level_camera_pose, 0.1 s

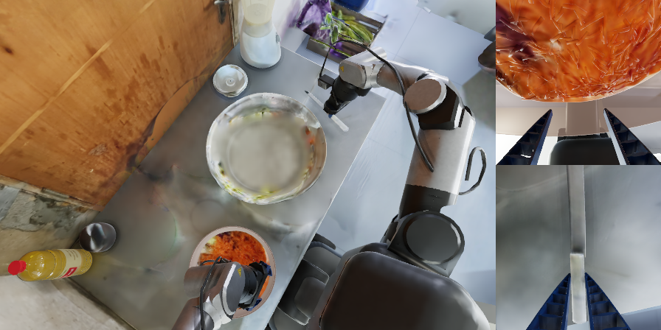R 332 900 496, -1 100 -2, 77 2 64, 17. L 51 850 -112, 40 90 -16, 44 -3 90, 70. Camera 965, 0 95 31, 100 0 0
R583725374499600498577502564017 L513713222540590484544497590070

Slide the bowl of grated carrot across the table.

R585733375500600497577501564000 L518713215538590480550498587070
